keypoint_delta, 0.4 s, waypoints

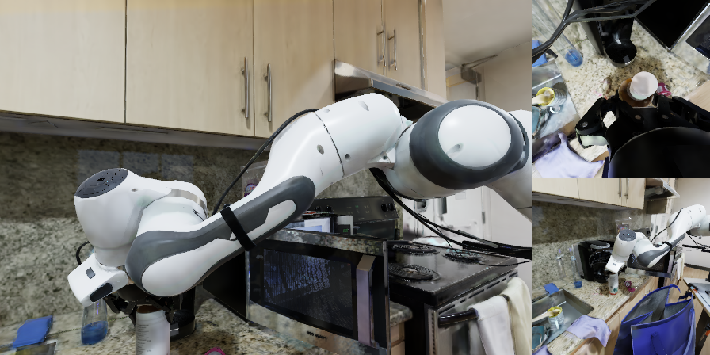R -238 264 574, -3 81 59, 100 0 5, 65. Camera 395, 0 -4 100, 100 1 0

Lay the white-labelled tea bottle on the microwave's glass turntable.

R517429501548512488468514476
